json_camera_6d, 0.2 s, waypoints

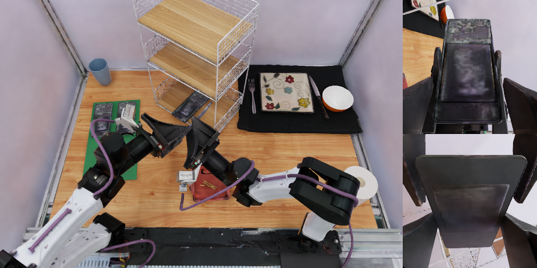R -30 -20 801, -76 -65 -1, 26 -29 -92, 75. L -61 -2 785, 71 -58 40, 25 -33 -91, 86. Camera 971, -2 -51 -86
{"right": {"position": [-0.030, -0.020, 0.801], "rotation": [-0.595, 0.702, -0.391, 0.260, -0.292, -0.920], "gripper": 0.075}, "left": {"position": [-0.061, -0.002, 0.785], "rotation": [-0.661, -0.745, 0.092, 0.246, -0.331, -0.911], "gripper": 0.086}}

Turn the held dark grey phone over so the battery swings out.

{"right": {"position": [-0.030, -0.020, 0.801], "rotation": [-0.595, 0.702, -0.391, 0.260, -0.292, -0.920], "gripper": 0.035}, "left": {"position": [-0.061, -0.002, 0.785], "rotation": [-0.664, -0.743, 0.091, 0.246, -0.332, -0.911], "gripper": 0.087}}
